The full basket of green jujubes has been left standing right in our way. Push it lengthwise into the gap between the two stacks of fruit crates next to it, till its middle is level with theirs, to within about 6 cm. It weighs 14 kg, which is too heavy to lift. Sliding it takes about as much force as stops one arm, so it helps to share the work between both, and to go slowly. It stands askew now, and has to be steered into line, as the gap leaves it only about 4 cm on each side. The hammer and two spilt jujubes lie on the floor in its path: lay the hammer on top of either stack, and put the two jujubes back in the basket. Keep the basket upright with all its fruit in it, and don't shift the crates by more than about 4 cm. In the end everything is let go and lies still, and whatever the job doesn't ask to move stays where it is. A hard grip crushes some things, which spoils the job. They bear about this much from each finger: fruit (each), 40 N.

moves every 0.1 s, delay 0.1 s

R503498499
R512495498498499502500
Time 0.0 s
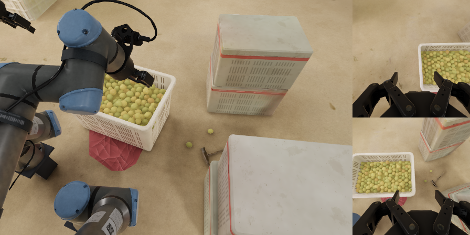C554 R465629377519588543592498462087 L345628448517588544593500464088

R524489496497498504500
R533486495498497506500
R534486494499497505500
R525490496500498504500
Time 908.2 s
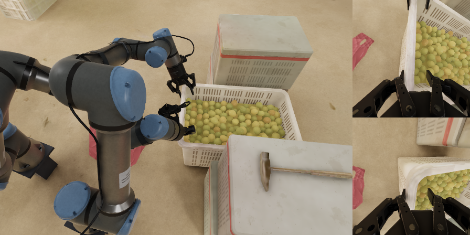C554 R511701423538588470592460500056 L508701370535584542593462500056

L496498500
hold
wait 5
R502500500 L501500500500500499500
R503501500 L501500500501499497500
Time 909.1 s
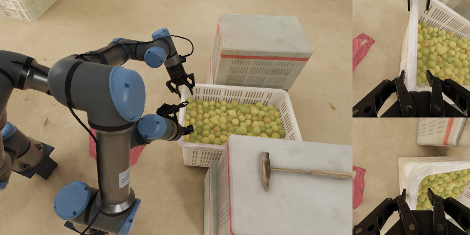C554 R510701423538588470592460500056 L506701370535584543592462500056

R504502500 L502501499
R504503500 L502502499
R505503500 L502504498
R505503500 L503503499
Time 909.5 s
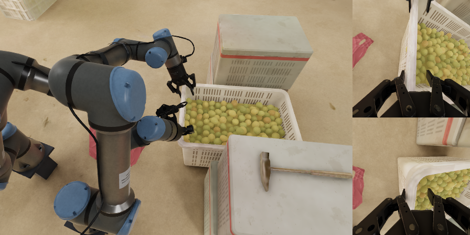C554 R512701423538588470592460500056 L507701370537582544591459500056

R504502500 L503501498
R503501501 L503499498
R504500500 L502499498
R504499500 L502499499
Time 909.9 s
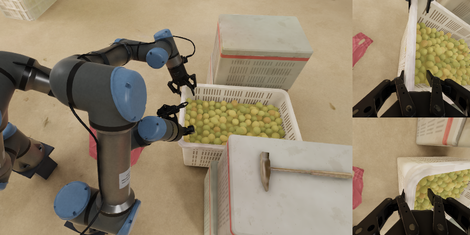C554 R512701423538588470592461500056 L508701370536582544591459500056

R505499500 L502499499
R506498500 L502499499
R506498500 L503498499
R507497500 L503498498
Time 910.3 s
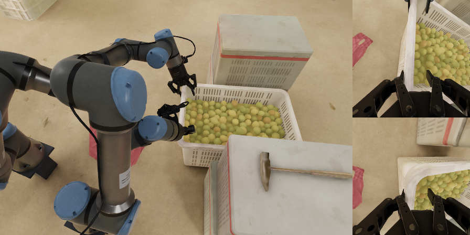C554 R512702423537588470592461500057 L508701370536582544592460500056

R507497500 L504497498
R508496500 L504497498
R508496500 L504496498
R508496500 L504495498
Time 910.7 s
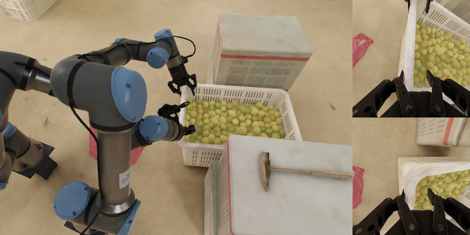C554 R512702423537588470592461500057 L508701370535583544592461500057

R509495500 L504495498
R509495500 L505495498
R509494500 L505494498
R509494500 L505494498
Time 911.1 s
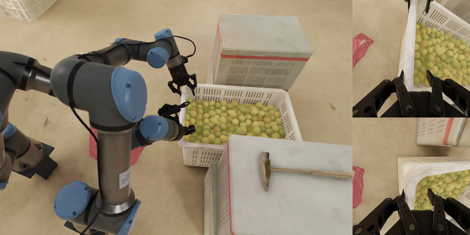C554 R512701423537588470592461500057 L508700370535583544592461500057

R509494499 L505494498
R509494499 L505494498
R509494499 L505494498
R509494500 L505493498
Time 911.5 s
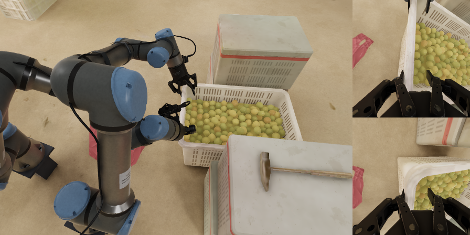C554 R513701423537588470592461500057 L509700370535583544592461500057

R509494500 L505494498
R508495499 L504495498
R509495499 L505495498
R509495499 L505495498
R509495499 L505495498
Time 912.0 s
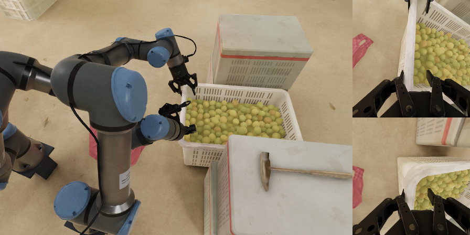C554 R513701423537588470592462500057 L509700370535583544592461500057

R509496499 L505495498
R509496499 L505495498
R509496499 L505496498
R509496499 L505496498
R509496499 L505496498
R510496500 L505496498
R510496499 L506495498
R510495500 L506495498
R510496499 L506495498
R500500500500500500500 L500500500500500500500
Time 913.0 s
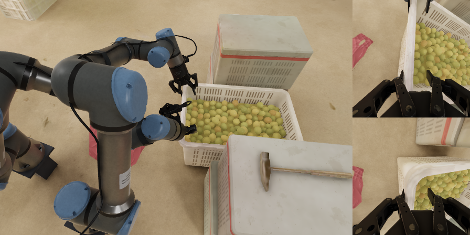C554 R514701423537588470592462500057 L509700370535583544592461500057

R500500500 L500500500
R498496500 L497499500
R498497500 L498498501
R498497500 L495501500
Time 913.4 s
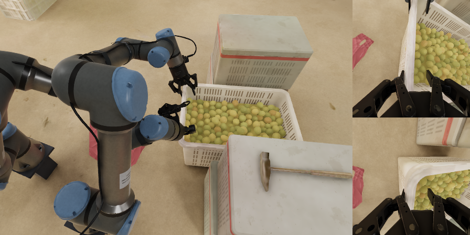C554 R513701423537588470592462500056 L508700369535583544592461500056

L497500500
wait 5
R501501500500500499500 L501501500500500499500
R501502500500500498500 L502502500500500498500
R502503501 L502504500
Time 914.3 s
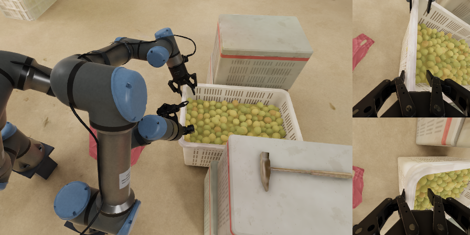C554 R513701423537588470592461500056 L507700370536582544592460500056

R502503501 L502506501
R502503501 L502506501
R503504500 L503505501
R503503500 L502502501
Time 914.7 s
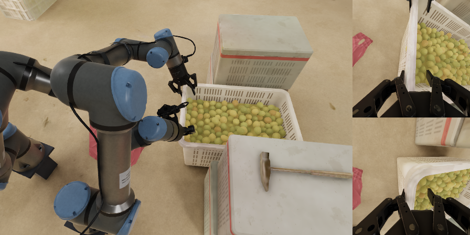C554 R513701423538587470592460500056 L508701370537582544591459500056

R503501500 L502500500
R504500500 L502499500
R504500499 L502498500
R505499499 L502499500
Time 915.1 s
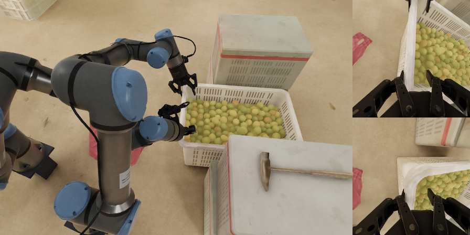C554 R513702423538588470592460500056 L509701370537582544591459500056

R506499499 L502498500
R506498499 L502498500
R507498499 L503497500
R507497499 L503496500
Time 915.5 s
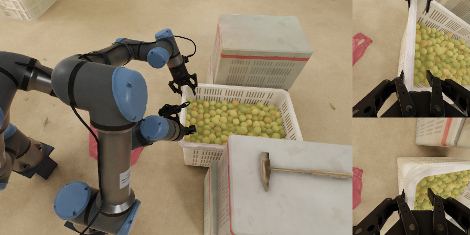C554 R513702423538588470592461500057 L509701370536582544592460500057

R508497499 L503496500
R508497499 L504495500
R508496499 L504495500
R508496499 L504494499
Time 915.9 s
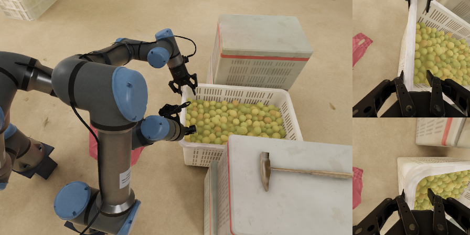C554 R513702423537588470592461500057 L509701370535583544592461500057

R509495499 L504493499
R509495499 L504493499
R509495499 L505493499
R509495499 L505493499
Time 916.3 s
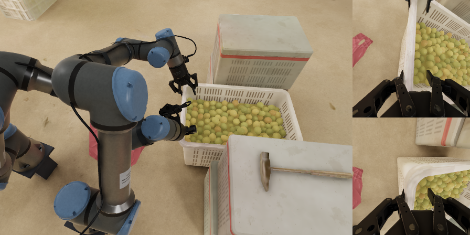C554 R514701423537588470592461500057 L509701370535583544592461500057

R509495499 L505493499
R509495499 L504493499
R509495499 L505493499
R508495498 L504494499
R509496498 L505494499
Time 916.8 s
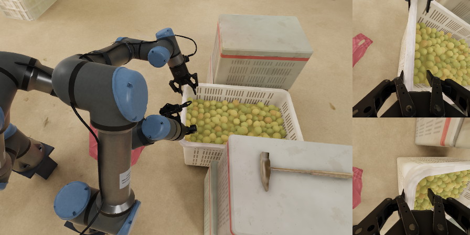C554 R514701423537588470592461500057 L510700370535583544592461500057

R509496498 L505494499
R509496498 L505494499
R509496499 L504494499
R509496499 L505494499
R509496499 L505494499
R509496499 L505495499
R509496499 L505495499
R509497498 L505495499
R509497498 L505495499
R509497498 L505495499
R509497498 L505495499
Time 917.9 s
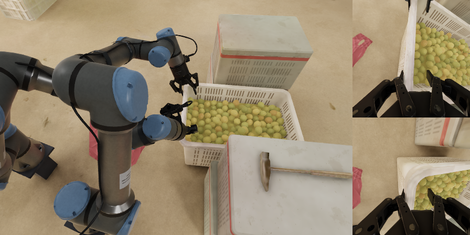C554 R515700423537588470592461500057 L510700370535583544592461500057

R509497499 L505495499
R509496499 L505495499
R509497499 L505495499
R510496498 L505495499
R509497498 L505495499
R510497499 L505495499
R509497499 L505495499
R509496499 L505495499
R510496499 L505495499
R510496499 L505495499
R509497499 L505495499
R510497499 L505495499
R510496499 L506495499
R510496499 L505495499
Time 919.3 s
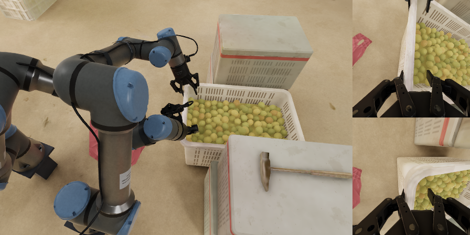C554 R515701423537588470592461500057 L511700370535583544592461500057

R500500500500500500500 L500500500500500500500
R500500500 L500500500
L500502500
R498502499 L495502500
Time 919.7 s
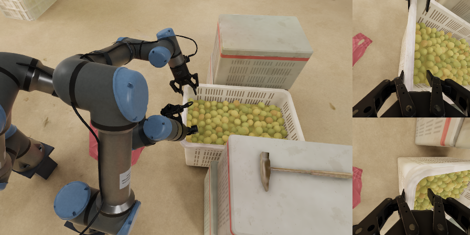C554 R514701423537588470592461501056 L511700369535583544592461500057

L495502500
L496501500
hold
hold
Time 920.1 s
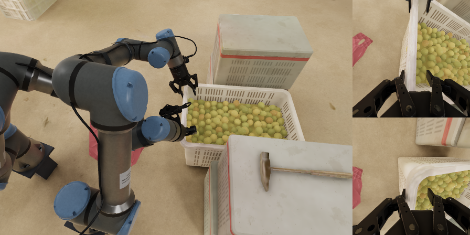C554 R514702423537588470592461500056 L509701369535583544592461500056

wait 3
R501500500500500499500 L501500500
R502501500500500498500 L502501500
R503501500 L502502499
R502502500 L502503499
R502501499 L502502499
R502500499 L503500499
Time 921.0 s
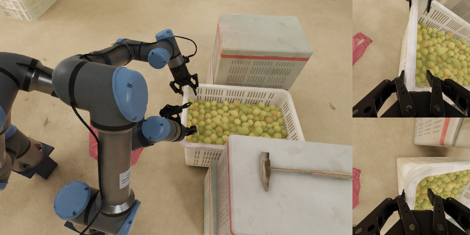C554 R515701423539587470591459500056 L510701369535583544592461500056

R503500499 L502499499
R504499499 L502499499
R504499499 L502499499
R505499499 L503498499
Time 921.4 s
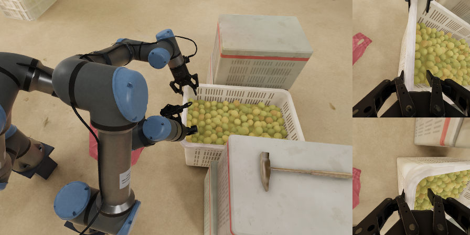C554 R515702423538587470592460500056 L510701369535583544592461500056

R506498499 L503498499
R506498499 L503498498
R507497499 L504497498
R507497499 L504496498
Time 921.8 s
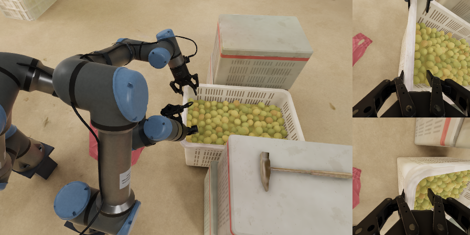C554 R515702423538588470592460501057 L511701370534583544592462500057

R507496499 L504496498
R507496499 L504496498
R508495499 L504495498
R508495499 L505495498
R508495499 L505494498
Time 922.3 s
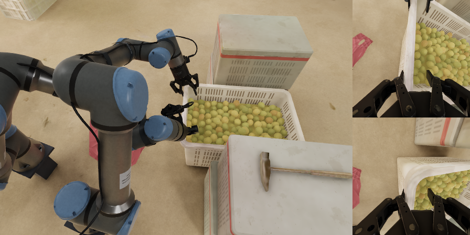C554 R515701423538588470592460501057 L511700370534583544593462500057

R508494499 L505494498
R509494499 L505494498
R508495499 L505494498
R508494499 L505494498
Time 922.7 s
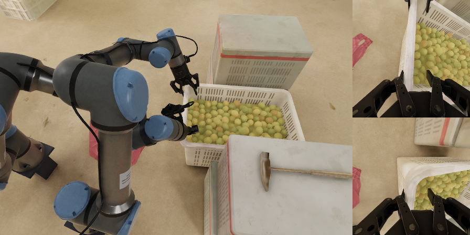C554 R515701423538588470592461501057 L511700370534583544593462500057

R508495498 L505494498
R508495498 L505494498
R508495499 L505495498
R508496499 L505495498
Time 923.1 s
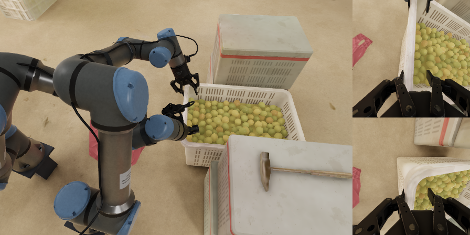C554 R516701423538588470592461501057 L511700370534583544593462500057

R508496499 L505495498
R508496499 L505496498
R508496498 L505496498
R508497499 L505496498
R508497498 L505496498
R508497498 L505496498
R509497499 L505496498
R509497499 L505496498
R509497499 L506496498
R509497499 L506496498
R509497498 L506496498
R509496499 L506495499
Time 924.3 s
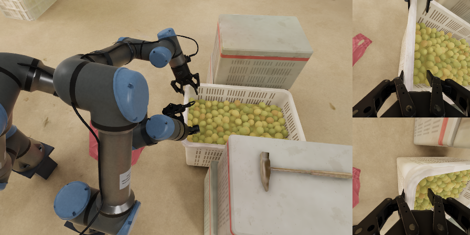C554 R516700423538588470592461501057 L512699370534583544593462500057

R508497499 L505496498
R509495499 L505495499
R509496499 L505495499
R509496499 L505495499
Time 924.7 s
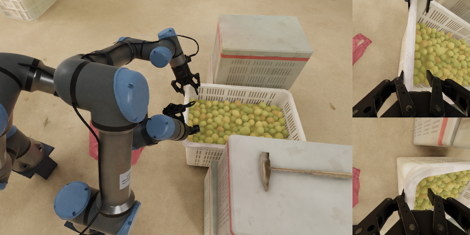C554 R517700423538588470592461501057 L512700370534583544593462500057

R509496499 L505496499
R509496499 L505496499
R508497498 L505497498
R508497499 L505497498
R509497499 L505496498
R509497499 L506496498
R509496499 L506496498
R509497498 L506496498
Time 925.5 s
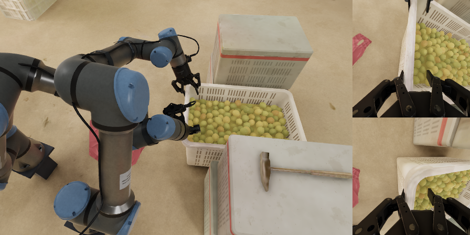C554 R517700423538588470592461501057 L513699370534583544593462500057

R509497499 L505496499
R500500500500500500500 L500500500500500500500
R500500500 L500500500500500500500
R497496501
